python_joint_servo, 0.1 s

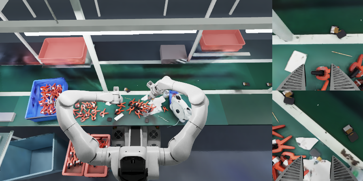R joints 32 -36 -135 -97 118 -45 -12, 566 -151 96, 26 11 -96, 65 -76 9, 67. L joints -38 37 144 -122 -157 0 50, 525 163 99, 40 7 -92, 2 -100 -6, 60. Camera -85 -25 1367, 49 1 -87, 0 -100 -1
right.servo_j([0.560, -0.632, -2.355, -1.698, 2.051, -0.784, -0.213])
right.gripper.move(0.067)
left.servo_j([-0.660, 0.652, 2.507, -2.127, -2.733, -0.003, 0.873])
left.gripper.move(0.060)

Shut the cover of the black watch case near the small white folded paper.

right.servo_j([0.507, -0.650, -2.305, -1.644, 2.060, -0.778, -0.245])
right.gripper.move(0.072)
left.servo_j([-0.621, 0.592, 2.494, -2.096, -2.749, -0.082, 0.885])
left.gripper.move(0.067)
